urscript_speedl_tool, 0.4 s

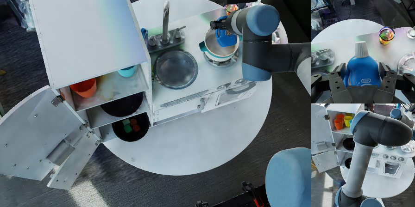R 233 956 569, -13 87 48, 99 6 16, 59. Camera 1119, 0 96 29, 100 0 0

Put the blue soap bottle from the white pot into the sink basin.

speedl(in_tool([0.000, 0.000, 0.001, 0.00, 0.00, 0.00]), a=5)
rq_move(164)
